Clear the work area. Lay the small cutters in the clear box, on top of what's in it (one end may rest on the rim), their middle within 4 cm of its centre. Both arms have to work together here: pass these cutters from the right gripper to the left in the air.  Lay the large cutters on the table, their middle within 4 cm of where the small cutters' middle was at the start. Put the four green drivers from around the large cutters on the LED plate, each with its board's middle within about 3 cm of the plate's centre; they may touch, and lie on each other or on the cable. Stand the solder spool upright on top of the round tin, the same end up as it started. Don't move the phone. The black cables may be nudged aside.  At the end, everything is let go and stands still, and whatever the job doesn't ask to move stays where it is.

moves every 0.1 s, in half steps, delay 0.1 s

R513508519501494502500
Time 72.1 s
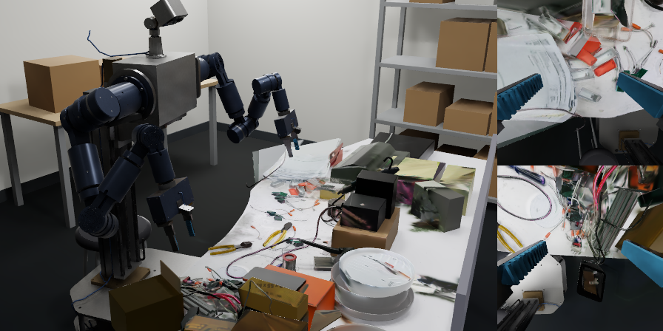C520 R456685598525596488463498407092e398662587 L548683795526596490466500406092e501663835

R525514536499488504500 L501500504
R544524565501480508490e551488501 L501500504
R560534589500472513490e570482507 L501500504
R565538598501468515488 L501500504
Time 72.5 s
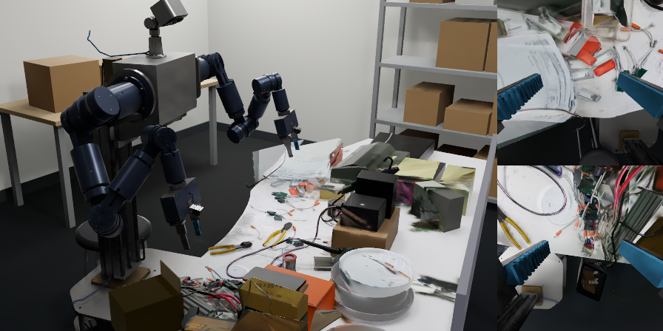C520 R463690609521597492475497403084e405661589 L548683795526596490466500406092e501663835

R568538601502468512490
R569538603502468512488
R569538603500468513490e587478547
R569536603500468513488e587472552
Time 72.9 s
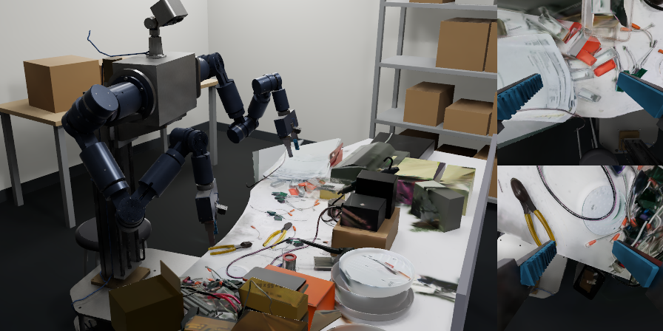C520 R477699630511599497498497400068e422659598 L548683795526596490466500406092e501663835

R570536600501468515491
R559530587502474512491
R550524575501478508493
R535518551499484504495
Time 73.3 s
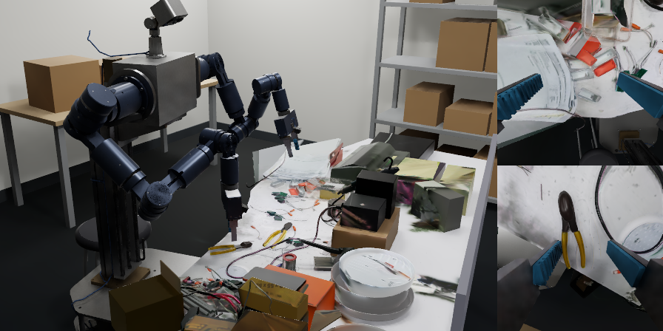C520 R489706650502600499520499402054e438653609 L548683795526596490466500406092e501663835

R522510532501490502500
R511504513
R506498504
hold
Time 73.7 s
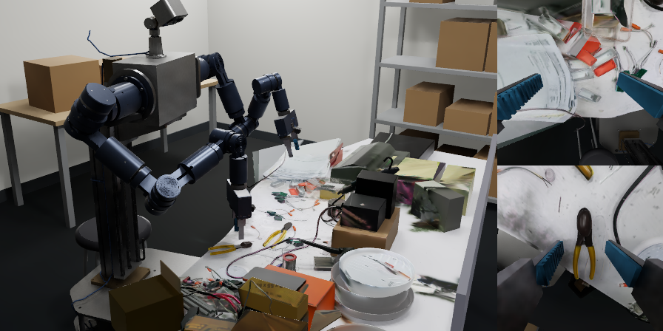C520 R493709656500600500526500403051e442651614 L548683795526596490466500406092e501663835

hold
hold
R499526498500500500492
R497554499500502500492
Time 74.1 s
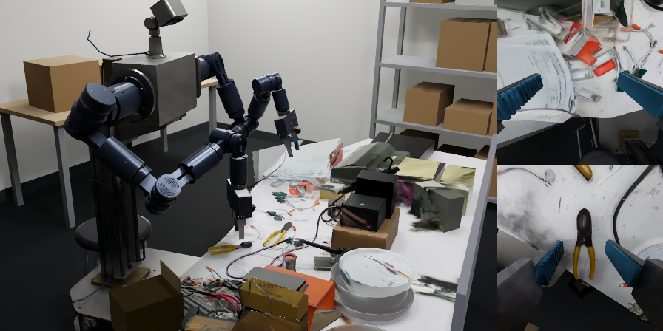C520 R494709656501600500526500403049e442651615 L548683795526596490466500406092e501663835

R497560499
R499554498
R499530498500500500460
R499508498500500500460
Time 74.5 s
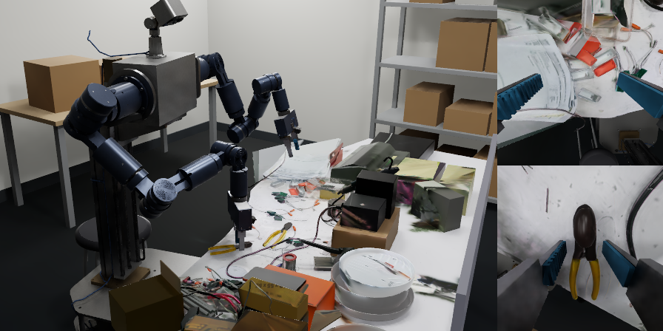C520 R494720656500600500525500403037e439654615 L548683795526596490466500406092e501663835

R500500500500500500471
R500498500500500500471
R500498500500500500471
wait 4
R500478500 L494500483499504498500
R500456500 L485502465499508498500
R513444506500508500490 L473504431499514496500
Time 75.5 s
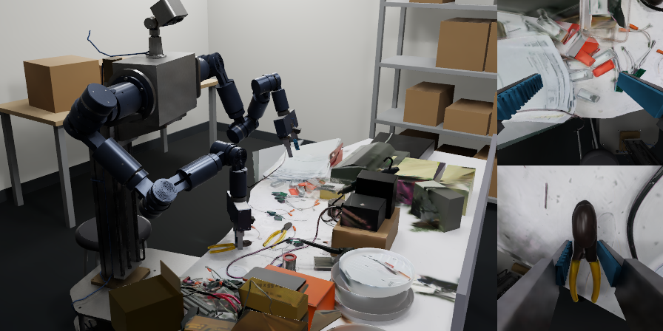C520 R493718656500600500525500403030e440653615 L548683793526596490464500407092e501663833

R522438513500516500490 L464506405499518492500e510500475
R529454522503534497490 L456506388499522492493e513498470
R532474525505548496490 L454506383499526492493
R537486525505552496490 L452506379497526491494
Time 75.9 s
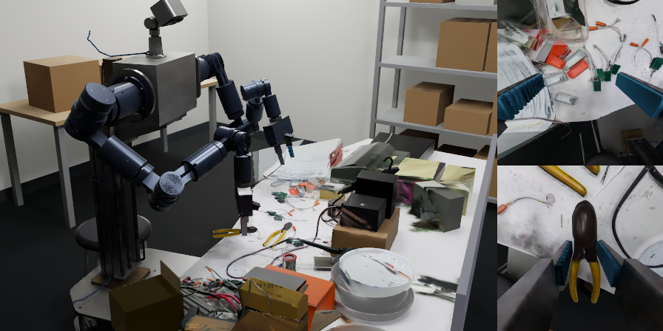C520 R498707659501600501506501400030e445650619 L539685773529595485451501413087e502664826

R540490528505552496490 L452508377497526491500
R541492532505552496490 L452508377499526490494
R541492532507552495490 L452506377499524490495
R541492530507552495490 L452504377499524492495
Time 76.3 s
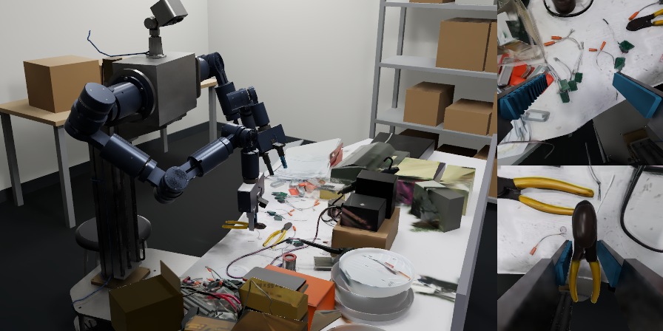C520 R506706665505600504466505406030e448648626 L529687747532592478436504424080e501665812

R542492529506552498490 L452504377497526492500e461506414
R542492529506552498490 L452504377497526491494e444510416
R543490531505552496490 L447508377497524492495
R538492529505548496490 L452506383497524492495
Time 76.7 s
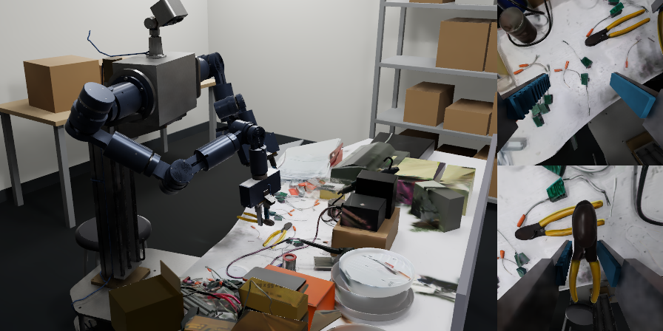C520 R516704671509599505431510428030e450645633 L519688721534589471423508437073e494665795

R535492526503542497490 L454506389497522492500e415504424
R526494518501530497490 L461504410498516494500e430498440
R517496513501520497490 L468502429499512496500
R508498506502510499490 L481502454499508496500
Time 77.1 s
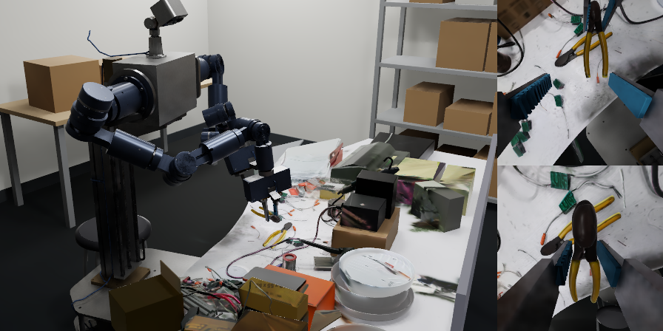C520 R522703675512599504414513450030e453641640 L510689700534587465415512449070e481665781

L488502472499506498500
L495500487
Re503496490 L499500496
Re503496490
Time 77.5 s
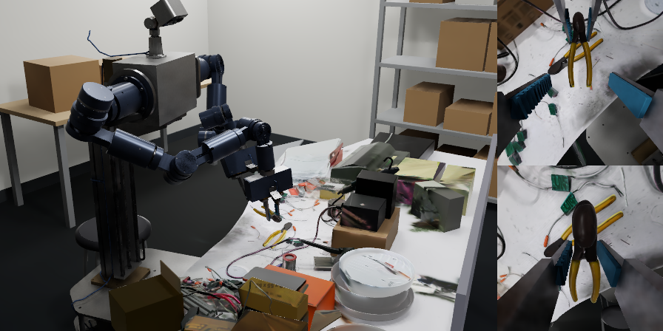C520 R523703676512599504413513452030e453641640 L509689695534587463414513451070e478664778

hold
hold
hold
hold
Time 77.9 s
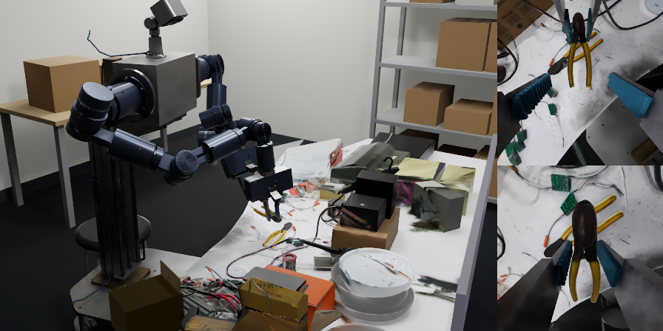C520 R523703675512599504413513452030e453640640 L509689695534587463414513451070e478664778

L509522490
L519544481500498500500
L522550477
L520550478e481506500
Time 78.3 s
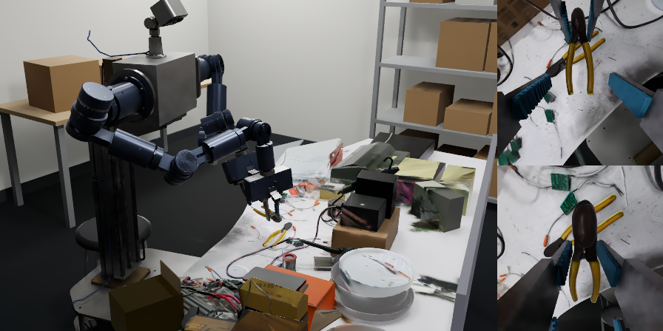C520 R523703676512599504413513452030e453640639 L511695692534587463414513451070e478664778

L517544481e476506498
L512538485
L508520493498498501460
L503506497500498500460
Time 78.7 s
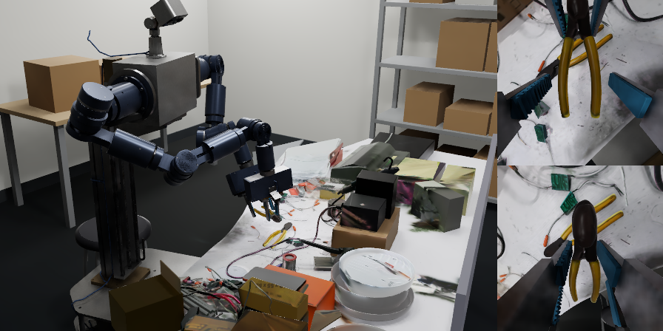C520 R523703675512599504413513452030e453640639 L514704688534587463414513451061e476665778

L500500500500500500460
L500500500500500500460
L500500500500500500460
L500500500500500500460
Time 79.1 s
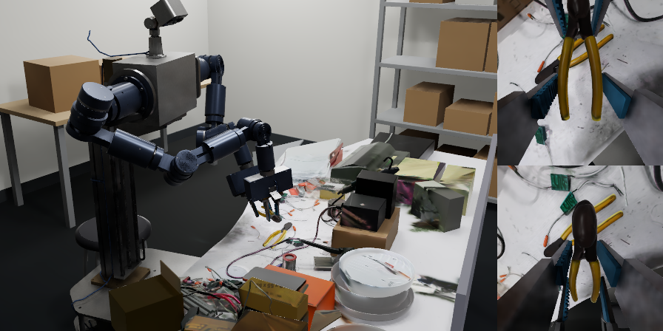C520 R523703675512599504413513452030e453640639 L514704688534586463414513451048e476665778

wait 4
R500500500500500500523
R500500500500500500523
R500500500500500500516
hold
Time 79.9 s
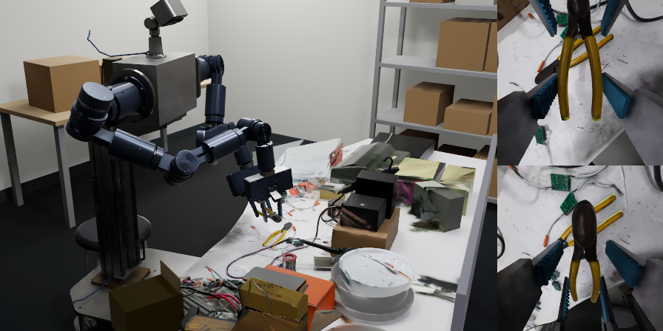C520 R523703675512599504413513452052e454640639 L514704688534586463414513451048e476665779

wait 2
R497474499 L497502527
R497450499 L495500551
R501466497505520502500 L520498580499486503490
R504492499510540505500 L546490598498472505490e474528541
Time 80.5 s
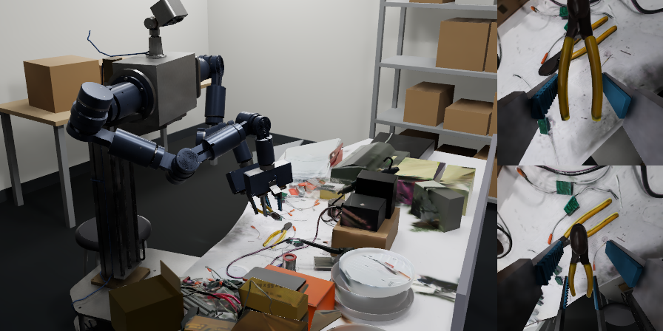C520 R523697675513599505412513455052e454638639 L515704695534587463415512449048e475668783

R505504502510544505504 L570484596496460506490e481516524
R505506502510544505500 L587480588493450509490
R505510502510544505500 L595478587493450509490
R507512502510544505500 L594478585493450509490
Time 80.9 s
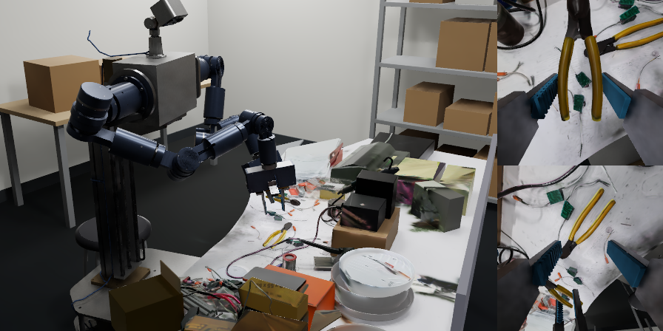C520 R524697675511599508402512488056e455638640 L530701715539588472434505425048e474671788

R507512502510544505505 L593480588494454506490
R507514502510544505505e502498493 L592484590496460506490e555490523
R507514502510544505500e503498490 L589488594497478503490e564494547
R508514499511544507500 L589488595
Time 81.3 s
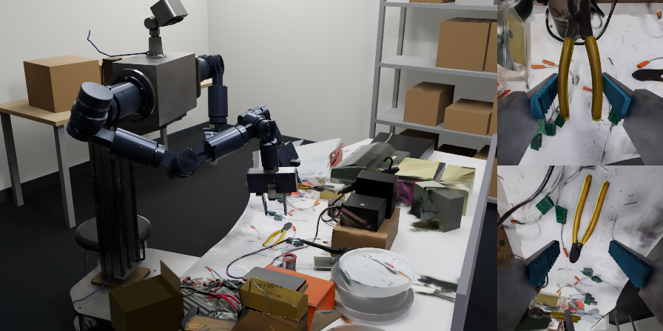C520 R526699676511599513403508522060e455639640 L550697734542589481460499408048e481669791

R507512502508536506500 L586494597
R507508502505526502500 L580496594
R503504501503514501500 L568498582
L557498569
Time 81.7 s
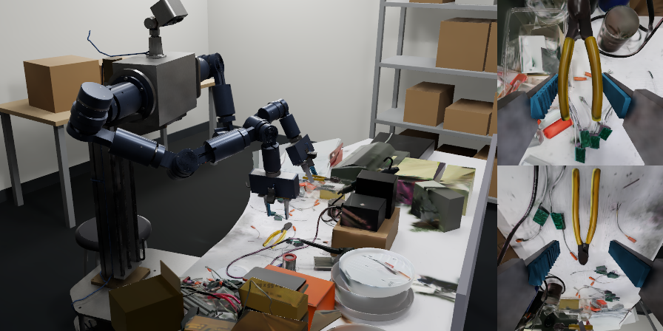C520 R527701676512598515411504545060e454639639 L567697754542589481461499408048e491669803

L540498547
L528498530
Re502496489 L512498515
Re502496489 L504500505
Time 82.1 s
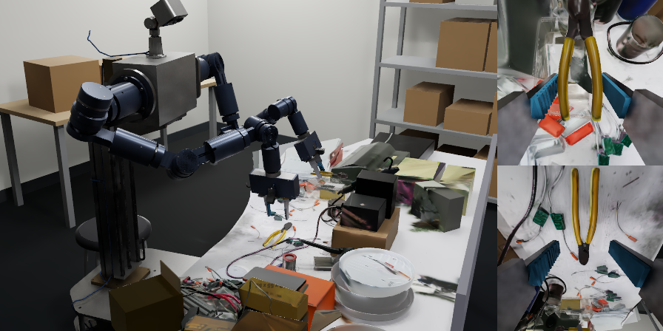C520 R527702676511598515411503546060e454639639 L574696762542589481461499408048e495667809

hold
hold
hold
hold
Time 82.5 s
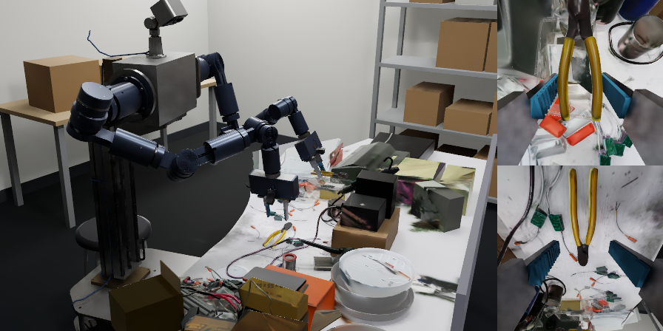C520 R527702676511598515411503546060e454639638 L574696763542589481462499408048e495667809

hold
hold
hold
L503522509
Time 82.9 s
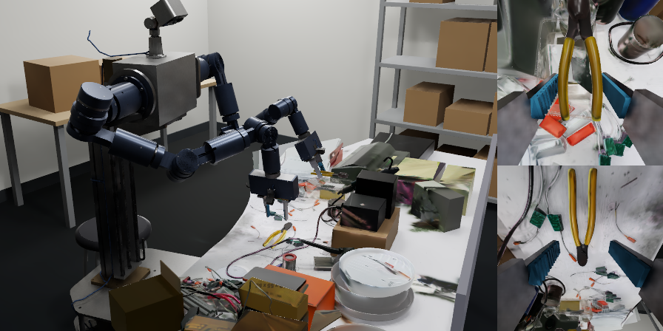C520 R526702676511598515411502546060e455639638 L574696763542589481461499408048e495668809

L507542521
L504548518
L501546508
L501526504500500500514
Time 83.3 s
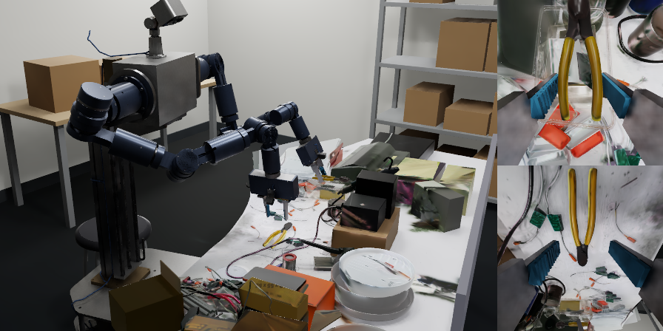C520 R526702676511598515411502546060e455639638 L576703765543588481462499408048e493669812

L501506502500500500511
L500500500500500500507
hold
hold
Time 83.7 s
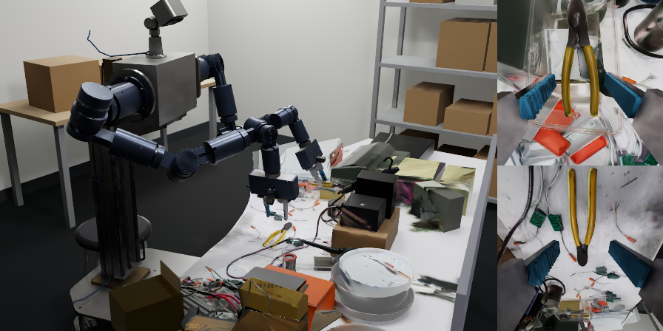C520 R526702676511598515411502546060e455639638 L576706766542589481462499408059e492670813

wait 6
R503512503 L487474505
R505524507502500499500 L474450509
R508536510504502499500 L467440486501508502500
R508546512506502498500 L462438460503516503500
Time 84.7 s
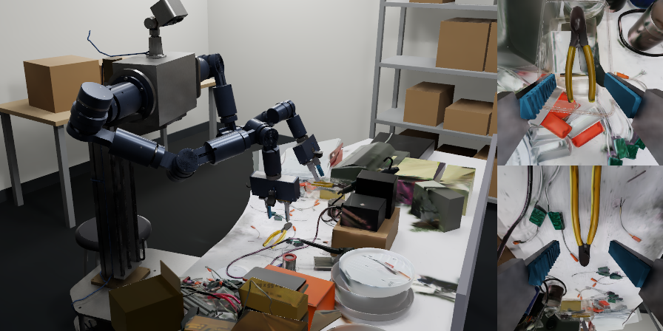C520 R528705677512598516412503547060e454639639 L572700767542589481461499408059e492669812

R506544511 L465454415504530505504
R505538509 L471472379505540507500
R505534509 L477480381505538507500
R505534507e499498504 L479482395502534506500
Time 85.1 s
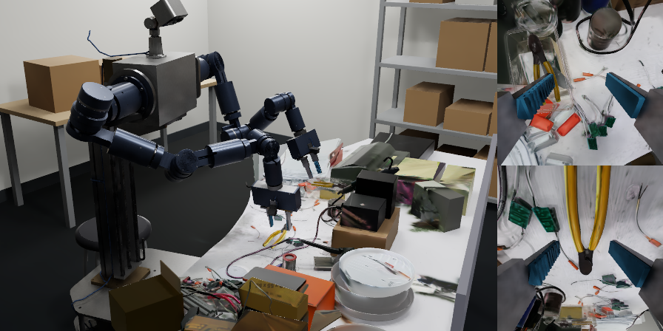C520 R530714678513597518412503548060e454640641 L565691748533591475441500419063e499664803

R504528505e501498502 L486486424501524504500
R503520503 L490490448501516502500
R501510504501500497460 L495494474501508502500
R499502503502500499460 L499496492
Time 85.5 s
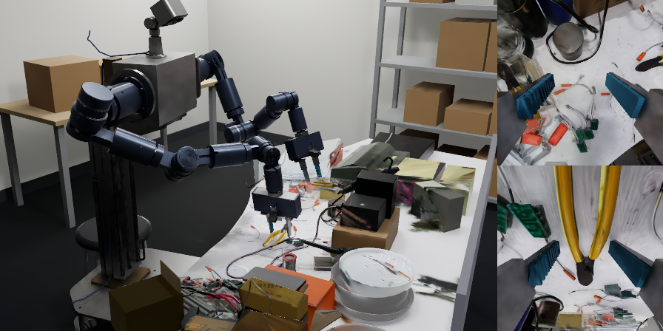C520 R530719680513597518412503548052e454639643 L562689734526592472429499430063e503658796

R499500498500502500460
R500500500500500500460
R500502500500500500460
hold
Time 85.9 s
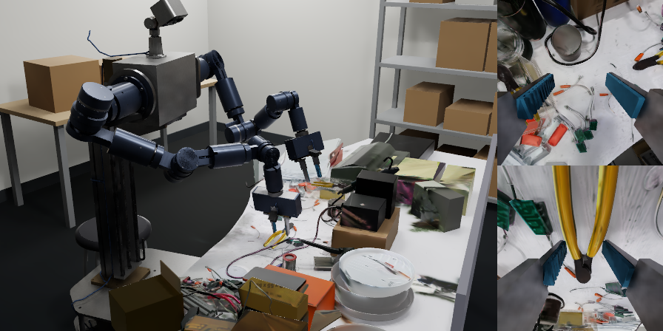C520 R530719680514597519412503548044e454639643 L562689734526592472428499430063e504658796

hold
hold
hold
R497474499
R495446498
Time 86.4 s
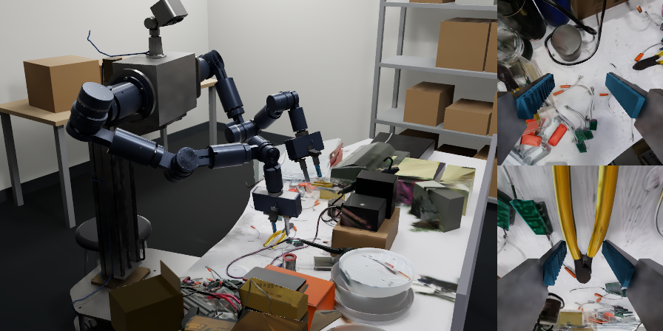C520 R530718680513597519412503548043e453640641 L562689734526592472428499430063e504658796

R462450477500500500460
R431460457500500500460
R405486436499500503460
R396496435
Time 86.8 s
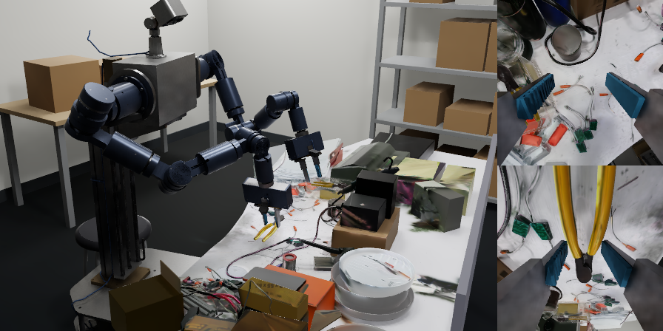C520 R520709674513597519412503547041e447648631 L562689734526592472428499430063e504658796

R391504433
R393502432
R404508441
R419512451
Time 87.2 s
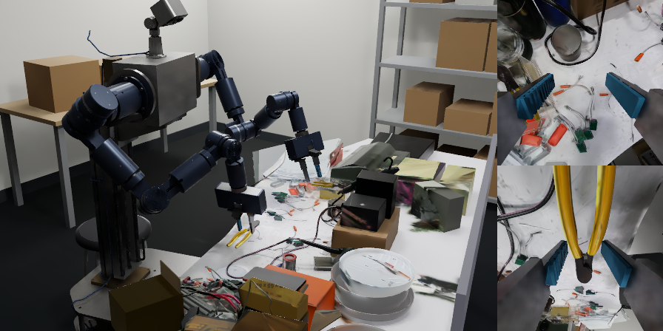C520 R498708661513597519412503547041e432661618 L562689734526592472428499430063e504658796

R448528468
R470542481
R487544492
R497542497
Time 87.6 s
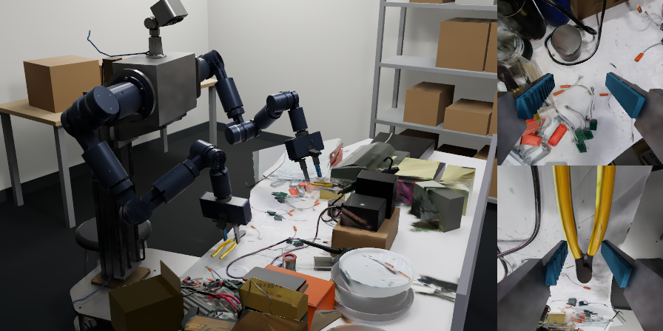C520 R488715655513597519412502548041e421667613 L562689734526592472428499430063e504658796

R499524498500500500515
R498506501500500500516
R499502498500500500512
hold
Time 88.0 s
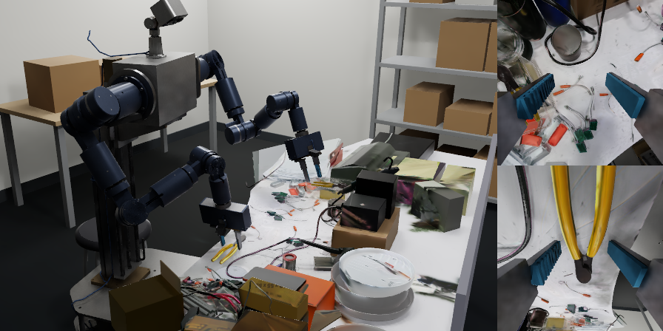C520 R488719655513597519412503548057e419667613 L562689734526592472428499430063e504658796

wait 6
R496472495
R492446490
R511444496495484498500
R531454504488466496500
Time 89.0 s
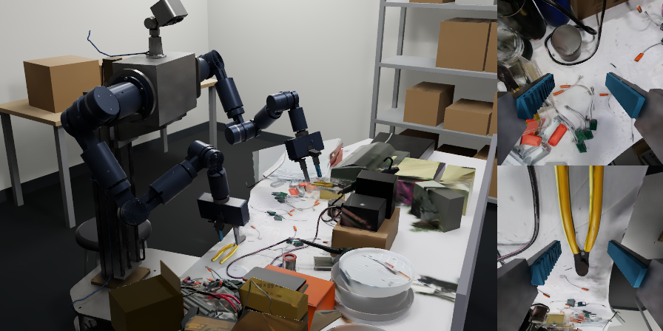C520 R487712654513597519411503545057e421666612 L562689734526592472428499430063e504658796

R550474514483452493500
R562492520480442492500
R567498521480440492500
R567500521480442492500
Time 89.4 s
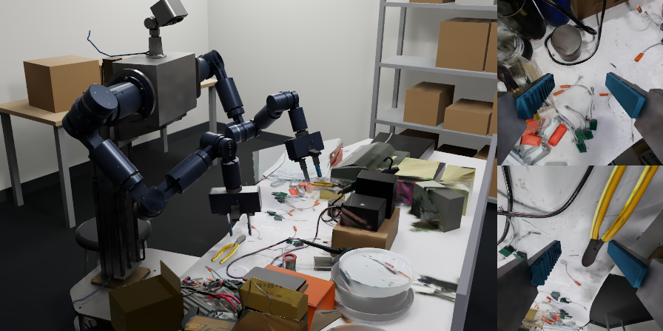C520 R497708656512599510401511508057e434658613 L562689734526592472428499430063e504658796

R568500523482442492500
R568498523482442492500
R568498523480442492495
R568498523480440492495
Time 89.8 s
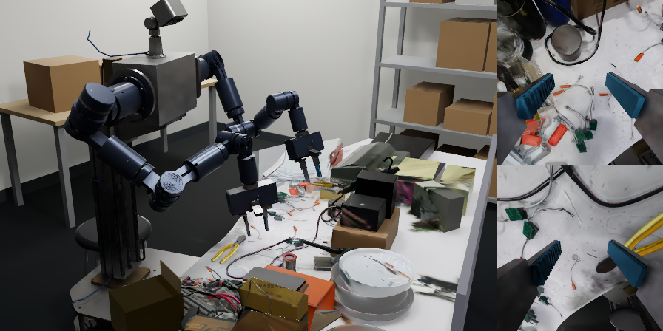C520 R511709661515599502409514462056e446648618 L562689734526592472428499430063e504658796

R568498523480440492500e535464551
R568498523480442492500e529468558
R562500525483446493500
R559500523483448493500
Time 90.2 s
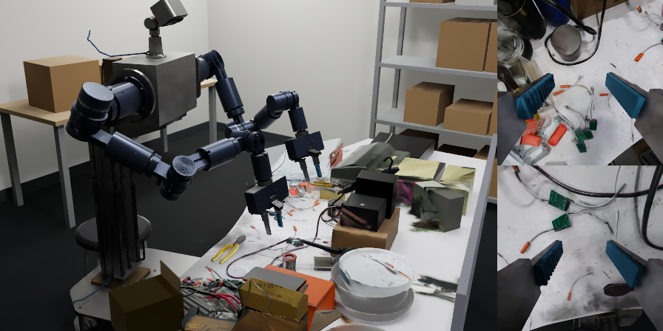C520 R525709665521598495436510424053e453640628 L562689734526592472428499430063e504658796

R542498517487464494500
R527498511492478496500
R514500503497488499500
R503498503
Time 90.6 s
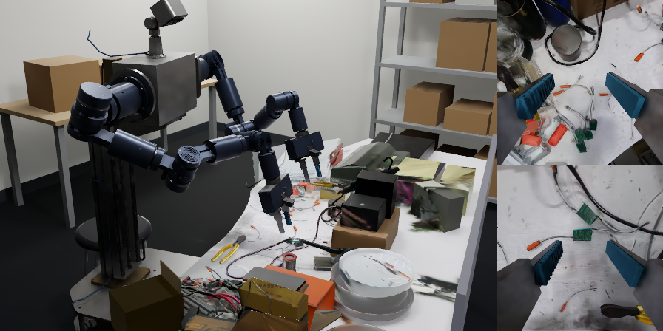C520 R533709668525597493457505410053e456635634 L562689734526592472428499430063e504658796

Re496506508
Re497506510
hold
hold
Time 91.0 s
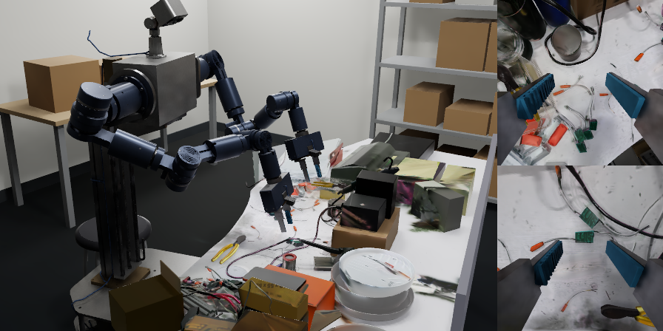C520 R534708669526596494458505410053e456636635 L562689734526592472428499430063e504658796

hold
hold
hold
hold
hold
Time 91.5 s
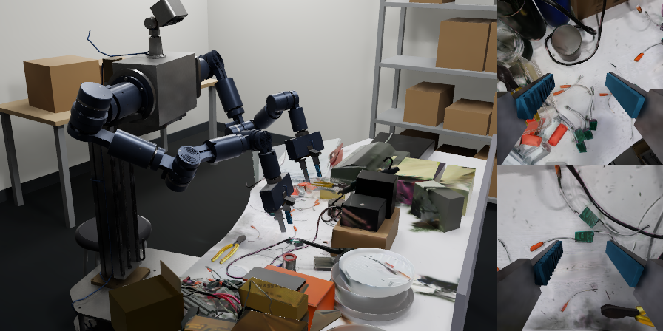C520 R534708669526596494458505410053e456636635 L562689734526592472428499430063e504658796

hold
R506526498498502501494
R509550497496502501494
R510552499
R510546499
R506526500500500500460
